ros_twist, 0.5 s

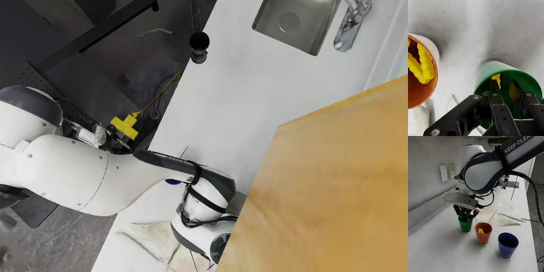R 676 251 61, 10 4 -99, 94 31 11, 20. Camera 480 344 966, -5 5 -100, 74 68 0

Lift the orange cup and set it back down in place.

twist: {linear: {x: -0.087, y: -0.003, z: 0.074}, angular: {x: -0.05, y: 0.02, z: 0.57}}
gripper: {position: 0.019}
